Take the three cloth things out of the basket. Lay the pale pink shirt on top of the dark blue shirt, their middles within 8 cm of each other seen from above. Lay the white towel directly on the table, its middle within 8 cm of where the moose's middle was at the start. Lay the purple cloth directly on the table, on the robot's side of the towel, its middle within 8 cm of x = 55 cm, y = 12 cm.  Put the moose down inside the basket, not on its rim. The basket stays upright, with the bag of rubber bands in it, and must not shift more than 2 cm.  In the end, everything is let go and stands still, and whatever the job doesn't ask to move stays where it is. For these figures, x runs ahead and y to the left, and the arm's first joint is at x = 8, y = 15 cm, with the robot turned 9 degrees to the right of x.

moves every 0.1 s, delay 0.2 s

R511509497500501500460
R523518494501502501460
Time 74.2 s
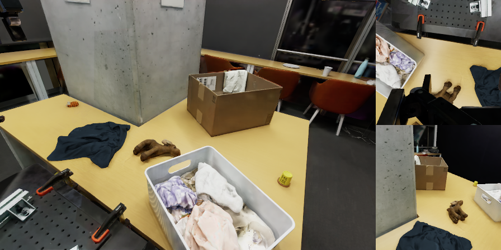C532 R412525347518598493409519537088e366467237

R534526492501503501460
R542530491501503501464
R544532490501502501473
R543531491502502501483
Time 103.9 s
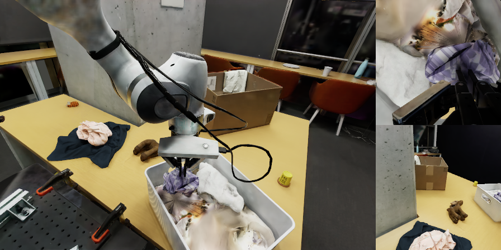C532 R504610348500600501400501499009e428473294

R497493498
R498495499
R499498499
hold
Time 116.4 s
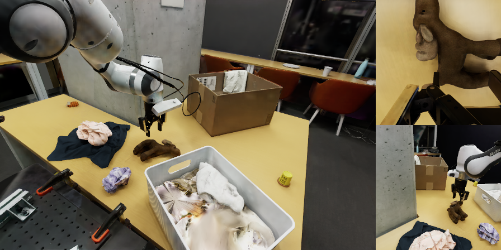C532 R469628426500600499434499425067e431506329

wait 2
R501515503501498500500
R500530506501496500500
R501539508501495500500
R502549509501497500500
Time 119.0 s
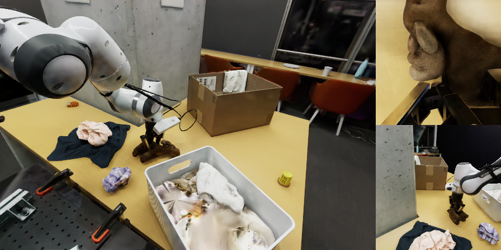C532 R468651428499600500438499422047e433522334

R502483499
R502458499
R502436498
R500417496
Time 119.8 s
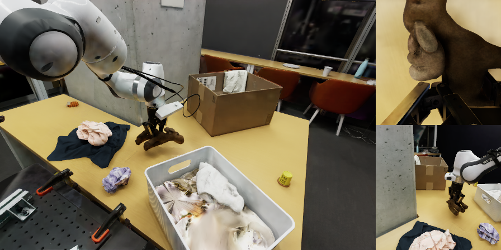C532 R472633432503600502438503421047e431514332

R489496484498502504490
R491494487498502504490
R492492490499502503490
R494491493499502502490
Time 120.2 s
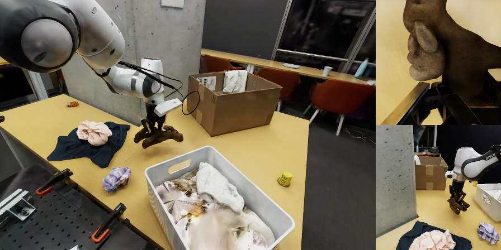C532 R471631430502600500438502421047e431510331

R495492496
R497496498
hold
R500502501
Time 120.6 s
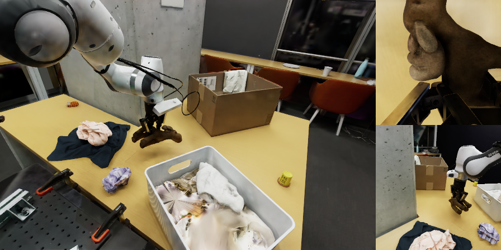C532 R469629427500600499437499422047e431507329

R501503502
R502503502
R502502503
R502502503
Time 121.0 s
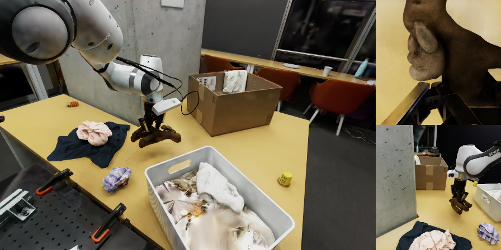C532 R469629427500600499437499422047e431506329

R502502503
R502502503
R502502503
R502502503
R509485490501506500490
R516468478501512500490
R522451466500516500490
R523439455500518500490
R521436445499520500490
R519439438498521499490
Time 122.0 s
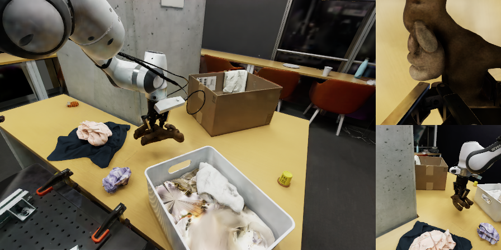C532 R476620423499600501427500432047e432501324

R516454436497519499490
R514467438498517500490
R511477442498516500490
R512486444498515500490
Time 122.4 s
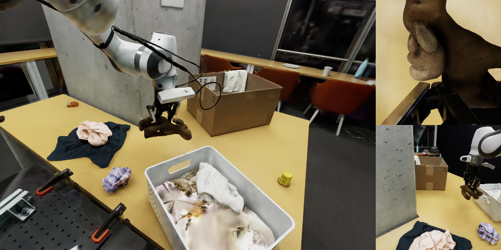C532 R483606411499600501416500446047e431490316

R514491446499514499490
R515494448500514499490
R516495449500514499490
R517495450501514499490
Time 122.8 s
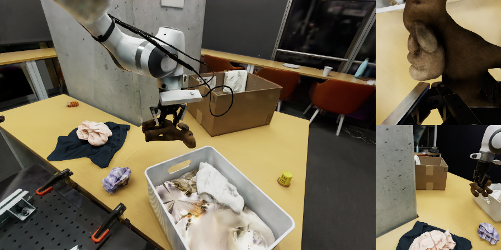C532 R490603397498600499408498460047e430483309

R517495451501513498490
R517495452501513498490
R517495452501513498490
R517494453501514498490
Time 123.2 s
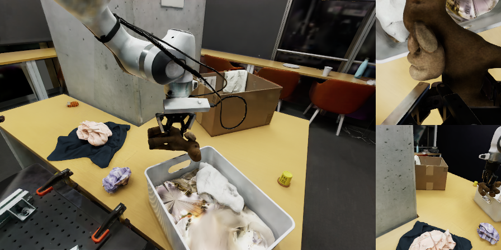C532 R497603383498600499404497474047e430480304

R517494453501514498490
R517494453501514498490
R517495454501513498490
R517495454501513498490
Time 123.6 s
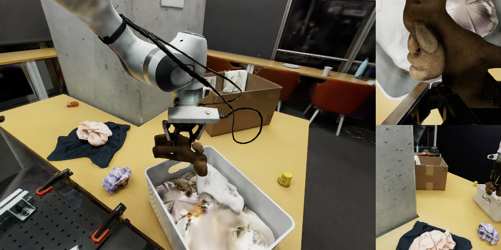C532 R504603370498600498401498488047e430477300

R517495454501513498490
R517495455501514498490
R517495455502514498490
R517495455502514498490
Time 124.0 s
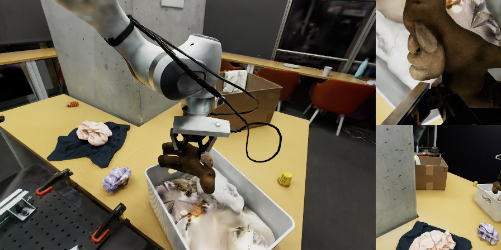C532 R512603355498600498400498504047e431476295

R517495455501513498490
R517496455501513498490
R518497456501514498490
R517498457501514498490
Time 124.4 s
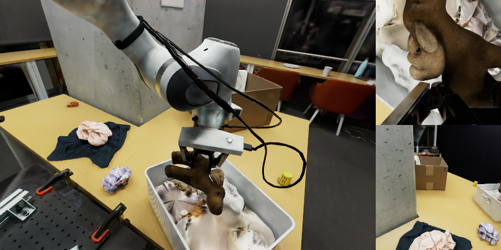C532 R518603343498600499401498516047e432475292

R515509462501512498490
R513520467501510498490
R511528472501509498490
R507539483500506499490
